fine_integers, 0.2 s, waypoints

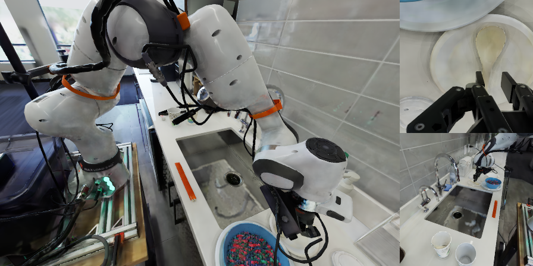R 569 -414 227, 22 -6 -97, 25 97 0, 29. Camera 159 -518 746, 33 75 -57, 93 -37 5
56901,-41412,22701,3736,28877,-390,2928

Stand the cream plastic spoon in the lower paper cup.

58304,-42183,20913,3947,28587,-516,2956
